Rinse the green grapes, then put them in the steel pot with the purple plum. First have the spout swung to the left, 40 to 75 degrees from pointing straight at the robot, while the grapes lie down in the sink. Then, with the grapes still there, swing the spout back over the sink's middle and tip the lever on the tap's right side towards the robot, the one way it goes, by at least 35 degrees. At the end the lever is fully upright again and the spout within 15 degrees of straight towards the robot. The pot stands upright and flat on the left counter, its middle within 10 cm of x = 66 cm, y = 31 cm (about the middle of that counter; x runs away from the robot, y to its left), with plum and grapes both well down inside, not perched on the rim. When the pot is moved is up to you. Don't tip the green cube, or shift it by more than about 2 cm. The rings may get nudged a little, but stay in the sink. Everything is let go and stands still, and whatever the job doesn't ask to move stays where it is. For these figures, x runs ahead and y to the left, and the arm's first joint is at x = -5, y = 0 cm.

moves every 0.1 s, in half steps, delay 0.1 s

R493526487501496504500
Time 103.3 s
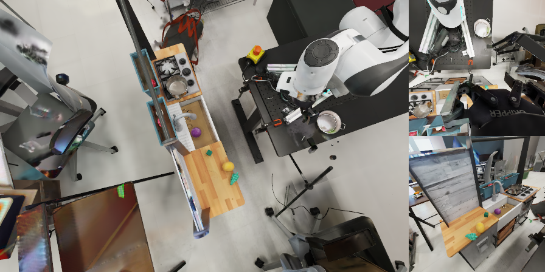C578 R591694317528595490534481408089e667592387

R486554477502492508500
R483564471502490510500
R479578466503486512500
R472582462504484516500
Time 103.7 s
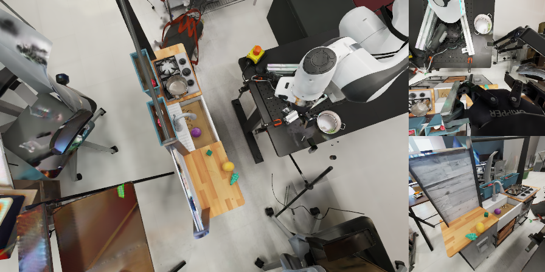C578 R590700315525596491536482408089e664591385

R468586461502482518500
R476564471503486514500
R476564469503486514500
R471566466502484516500
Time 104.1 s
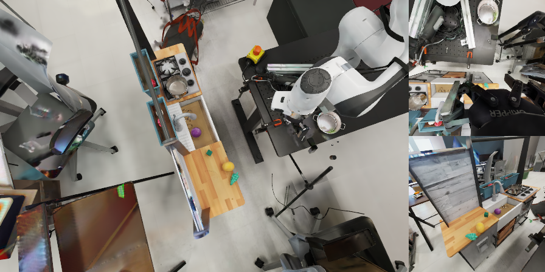C578 R586711309519598494543486411089e656590380

R467574459500484518500
R476558469501486514500
R475564467501486512500
R472568464501486514500
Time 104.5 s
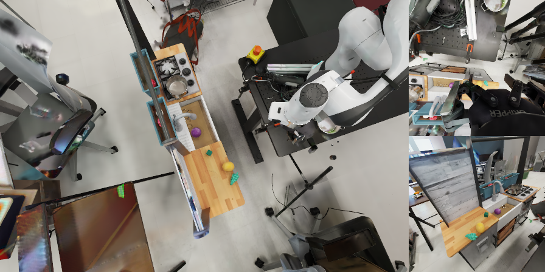C578 R583721304512599495549489414089e649591374

R467576457502486518500
R476560463503490514500
R475562459501490512500
R470564452501490514500
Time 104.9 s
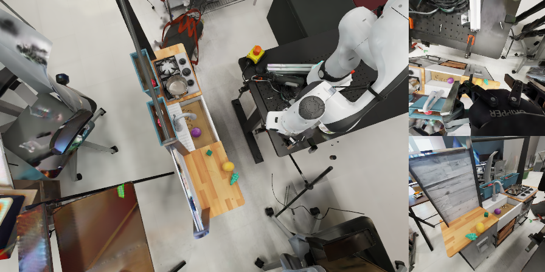C578 R580731300505600497556494417089e640592369

R464572445500488516500
R472556453501492512500
R473562451499492513493
R467566448499492515493
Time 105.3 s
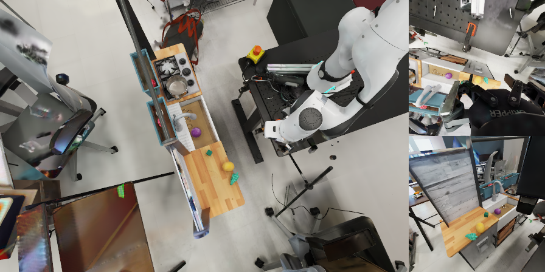C578 R576740295498600497561499421088e631595363

R460574446500490516495
R467560457499492513500
R464564455499492513500
R459568452499492515500
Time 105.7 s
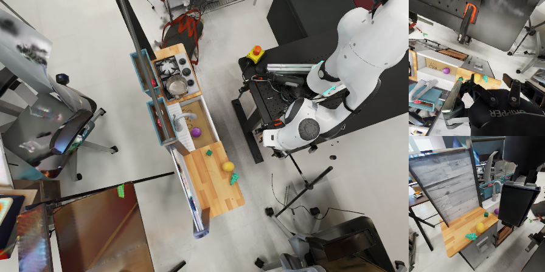C578 R573749289491600497566504425082e623600356

R456576447500490518500
R465560457501492514500
R466566455501492514492
R461570452500490516492
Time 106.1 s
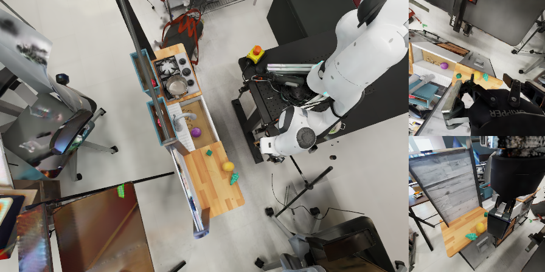C578 R570758284485599497569509428082e618607346

R454578447501488520493
R463562458499490515500
R462568456500490516500
R459570452500488518500
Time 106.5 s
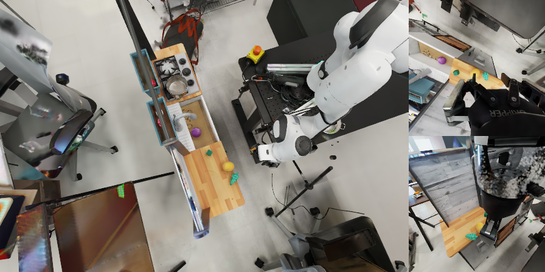C578 R566768279478597496572514432074e616614336

R455578449501486520500
R465562457500490516500
R464568453500490516493
R459572452500488518493
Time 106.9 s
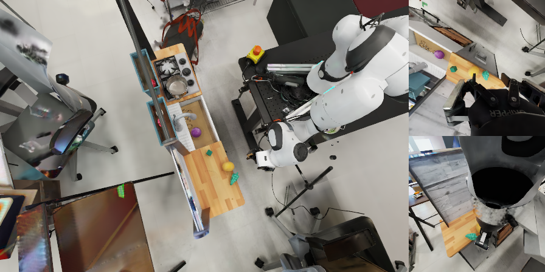C578 R563777274471596496575520436074e618624324

R454578447499486521494
R462562456500488516500
R467560457499488515500
R467554457498488515500
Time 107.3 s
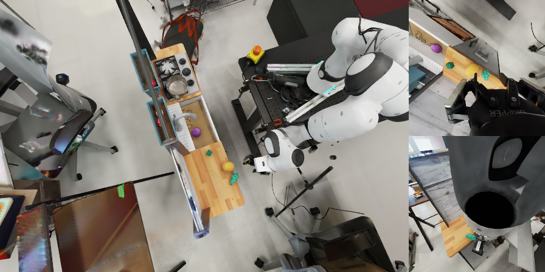C578 R559787269464593495576526441067e623635314

R465548459498490515500
R468542463497490513500
R473538465499492511500
R477528473498494509500
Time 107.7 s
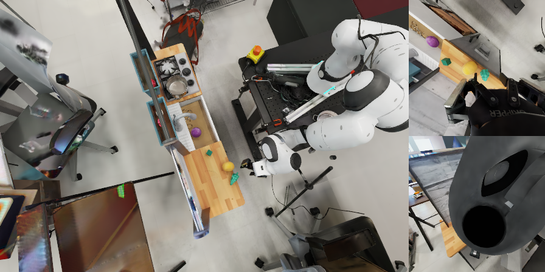C578 R556794265460591493577530444067e626645309

R477520475498496507500
R480514476496496507500
R479512474496496507500
R482512476496496507500
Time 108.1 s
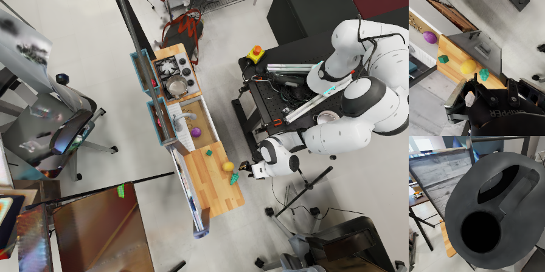C578 R554797263458590492578532446067e627650306

R484514475496496507500
R486514477496498507500
R487510483497500505500
R488506486
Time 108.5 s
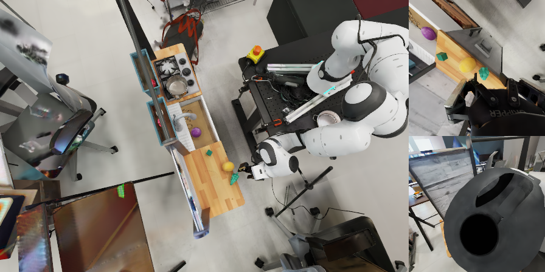C578 R553798261456589491578534448067e629653305

R489502488
R487500491
R488500493
R490500494
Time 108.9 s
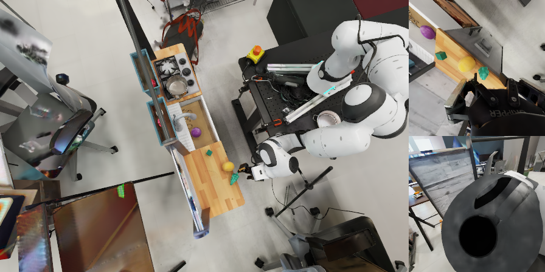C578 R553799260455589491578534448067e629654305

R495502495
R497502497
hold
hold
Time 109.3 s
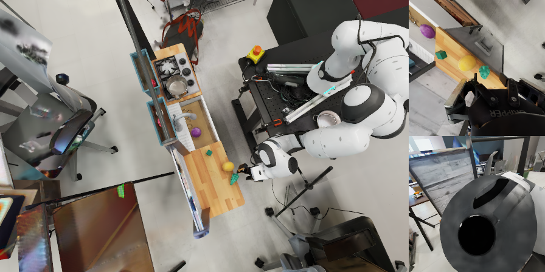C578 R552799259454588490578534447067e629655304

hold
hold
hold
R494508493498498499489
R486516487497500497489
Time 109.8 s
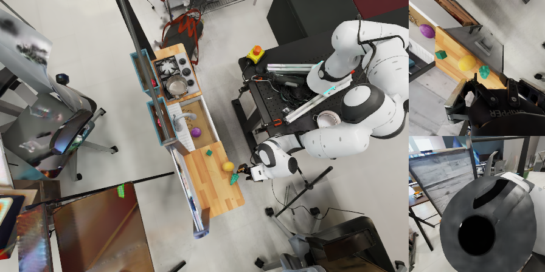C578 R552799259454588490578534447067e629655304

R482522484497500497491
R480524484497500495500
R486522487
R489520490
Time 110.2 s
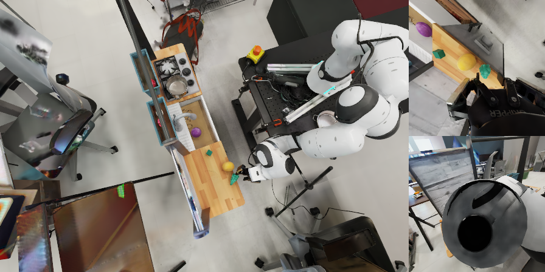C578 R549801258455589489577533446056e627657305

R490518494499498496500
R493518496
R491520496501498494500
R493520496501498494500e461508516
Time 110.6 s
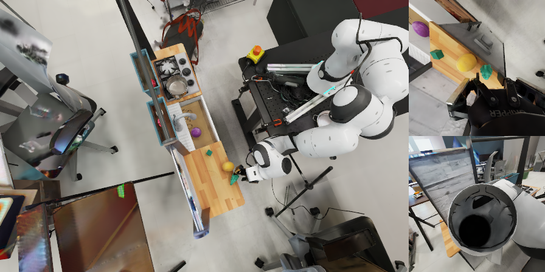C578 R547803257455589488577531444057e624659306

R493516496501498494500
R493510498
R498504499
R501502498504496499500
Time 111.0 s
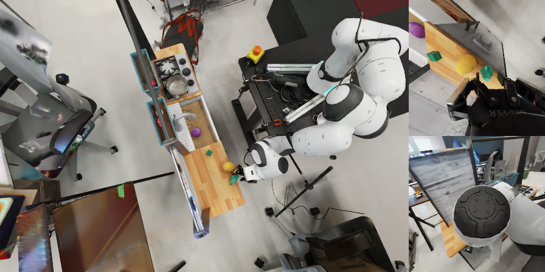C578 R546805257457590487577528443057e620661307

R505502497504494499500
R504502499504496499500
hold
R497498503
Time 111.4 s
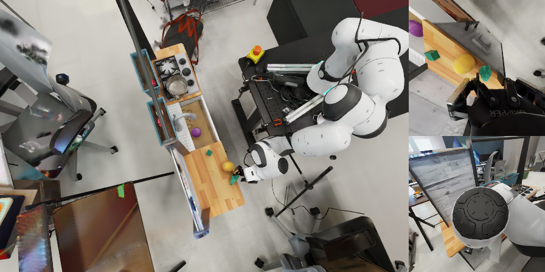C578 R547806256458590487578528445057e619661307

R497496503
R499494502
R502494501
R504494501
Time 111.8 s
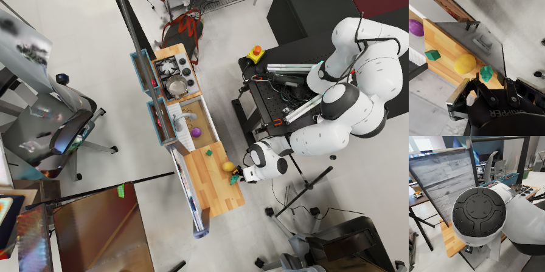C578 R546806257458590488578529445057e618661307

R504494501
R502494501
R503496503
R503498505
R503500505
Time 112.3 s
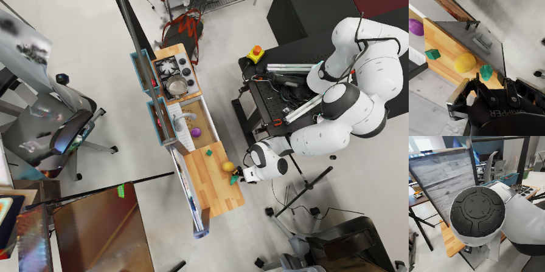C578 R546805256458590488578529445057e618661308

R503500505
R503500505
R503498503
hold
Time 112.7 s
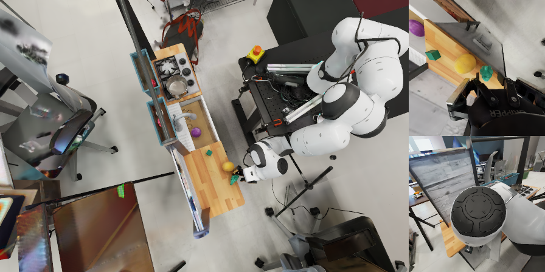C578 R546806257458590488578529445057e618660308

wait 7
R493510498
R491520496500498500500
R486526495
R484530494
R485530491
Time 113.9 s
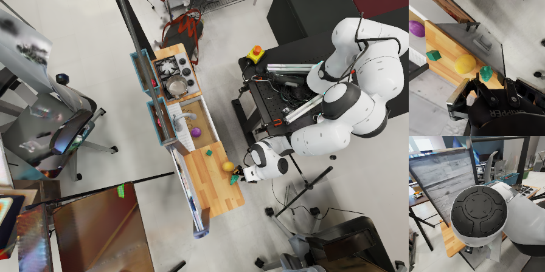C578 R547805257458590488578529445057e618660308

R483532488
R480534486
R478536485
R478538485499496502500
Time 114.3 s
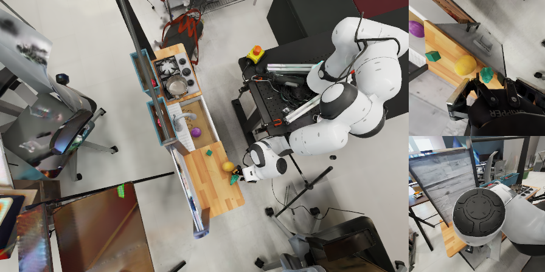C578 R546807257459590489578529445057e617661308

R480534486
R485530487
R486526487498496500460
R486522487498498500460
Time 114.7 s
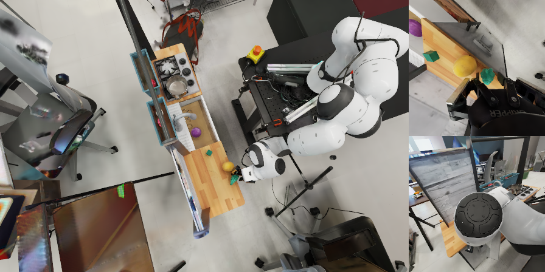C578 R545809257458590489579529446056e616663308

R486520487498498500460
R489520488498498500460
R491520490498498500460
R494520493500498500460
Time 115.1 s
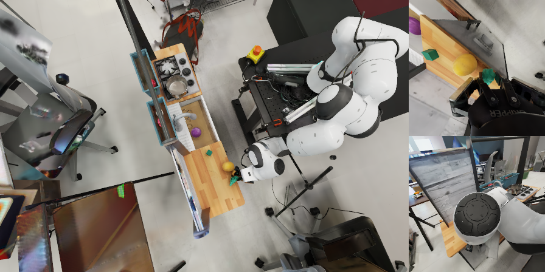C578 R544809256458590488579530446041e616664308

R500520498500500500460
R502520501
R505520503
R505520503
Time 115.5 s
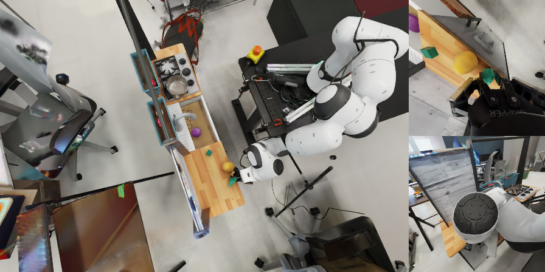C578 R543809255458590487579530446041e615665309

R505520505
R505520505
R505520505
R505520505
R505520505
R507520504
R507520504
R507520504
R507520504
R507520504
R507520504
R507520504
R507520504
R507520504
R504482501500502498490
R501444496498502499490
R502416501
R505388505498504499490
R511370536499510496490
R516362566501516496490
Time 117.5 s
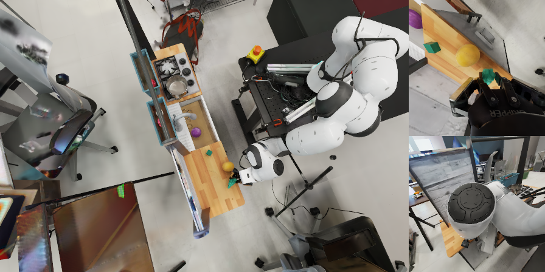C578 R540802253457589485578529445041e615660310

R511386594501520496490
R503410611501522496490
R502436607501520496490
R496458602497520497490
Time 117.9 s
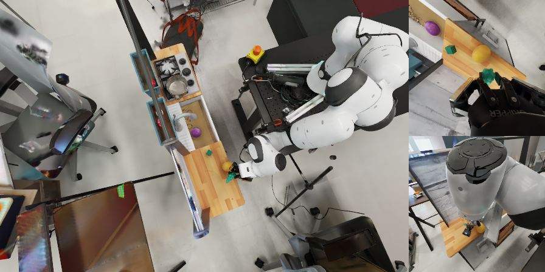C578 R537790262456589489574529439041e615648312

R491470595493520496490
R486474592491520498490
R479480590491520498490
R476488588489520499490
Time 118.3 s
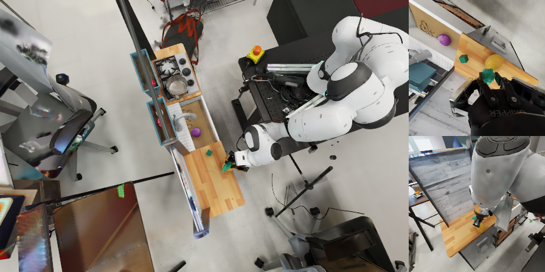C578 R532788276456589492570528434041e614646314

R474496585489520499490
R471504583489522499490
R467510582487522499490
R466510578487522499490
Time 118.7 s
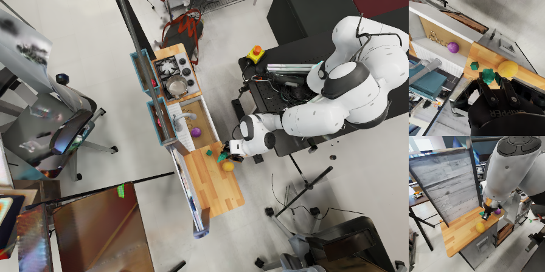C578 R527790289456589494564527429041e611648315

R465512577488522501490
R463512575488522501490
R462510571488522501490e471520515
R459512568486520501490e464520521
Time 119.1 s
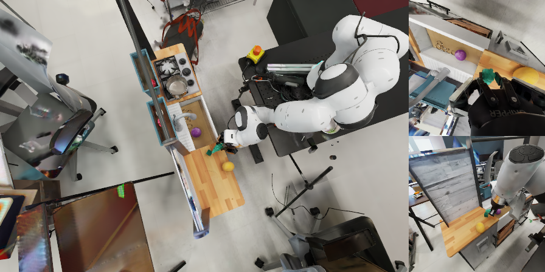C578 R521795302456590496558525422041e607653316

R455514567486518501490
R456514562488516501490
R451516560488516501490
R444516557488516503490
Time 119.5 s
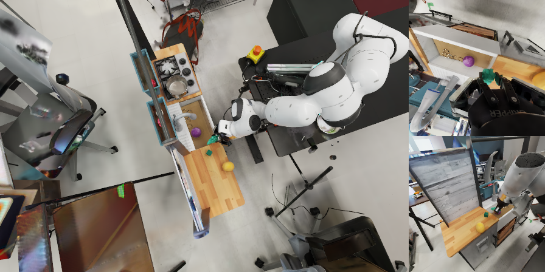C578 R515800314456590498550523417041e600658320

R443514551486514503490
R438516548486514503490
R433516547486514503490
R434516541486512503490
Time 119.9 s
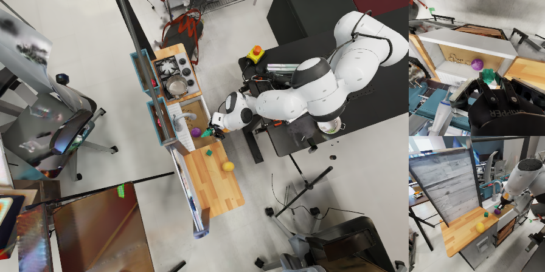C578 R507805324456590499543521412041e592663326

R432518543488512503490
R433522545490510500490
R439524544492510500490e444520584
R448532550495510495490
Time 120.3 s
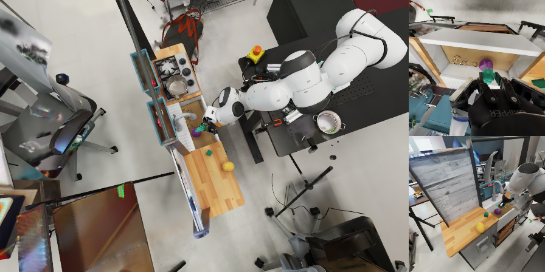C578 R498810333455590498538517409041e584668336

R458538556496510493490
R465544560498510492490
R473528542499508496490
R481536533499506494490
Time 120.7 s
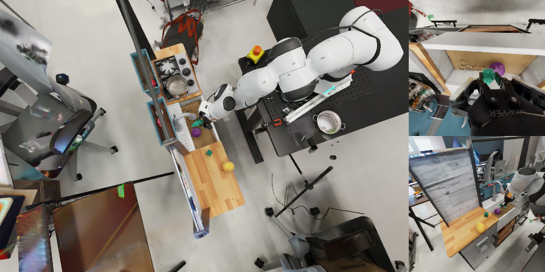C578 R492817342459591499533514407041e577672350

R490542525501504494490
R493544522501502494490
R493538520501502496490
R489534513
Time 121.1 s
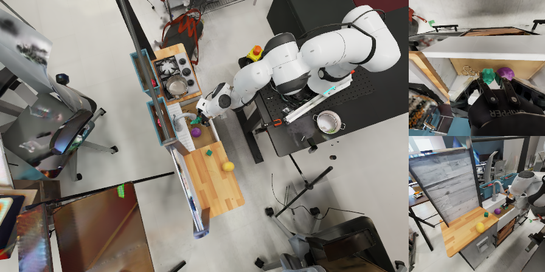C578 R491824348462593500530513406041e574677358

R489528505
R489524499
R491520496
R493512496
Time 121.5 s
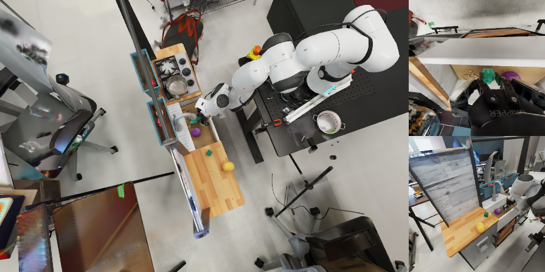C578 R490829350463593501529512405041e574682362

R491510496
R491508496
R491510496
R491512498501498498490
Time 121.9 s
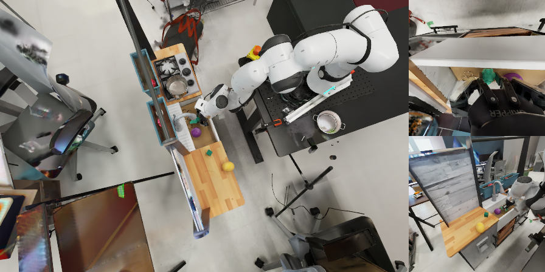C578 R489831350463593501529512405041e574685363

R493508498e499510515
R495502497
R497500497500498500522
R501498496502498500522
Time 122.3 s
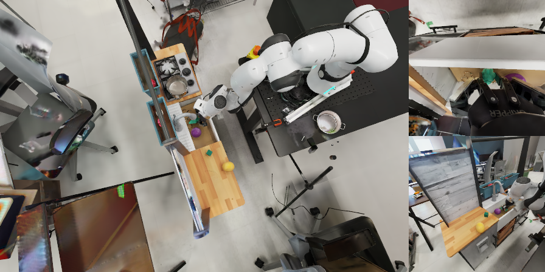C578 R488833350464593500529512405041e574687365

R502498493502498500522
R502498493502498500515
R503496495502498500506
R503496497
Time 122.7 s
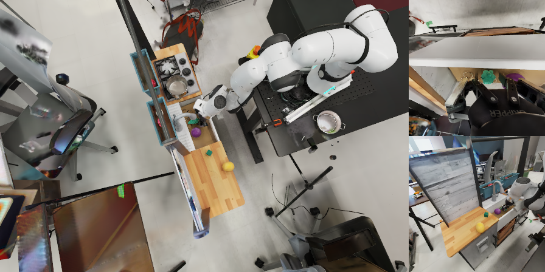C578 R488833350464593500530512405063e574687365

R501496498
hold
R500496502
R500496502
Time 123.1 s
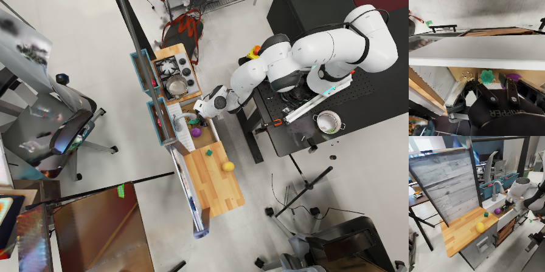C578 R488833349464593500530512405063e574687365

R499496504
R499496504
R499496504
R499496504
R500496502
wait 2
